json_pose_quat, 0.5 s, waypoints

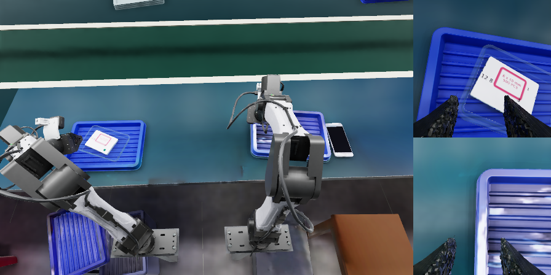R 409 -219 107, 46 -1 -89, -11 -99 -4, 44. L 350 457 87, 69 -18 -70, -1 -97 23, 45. Camera -100 -16 846, 50 -1 -86, -3 -100 -1
{"right": {"position": [0.409, -0.219, 0.107], "rotation": [0.006, -0.970, 0.058, -0.235], "gripper": 0.044}, "left": {"position": [0.350, 0.457, 0.087], "rotation": [0.111, 0.921, 0.039, 0.370], "gripper": 0.045}}

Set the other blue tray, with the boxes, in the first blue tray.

{"right": {"position": [0.407, -0.221, 0.121], "rotation": [0.006, -0.969, 0.058, -0.241], "gripper": 0.045}, "left": {"position": [0.368, 0.513, 0.070], "rotation": [-0.003, 0.921, -0.002, 0.390]}}
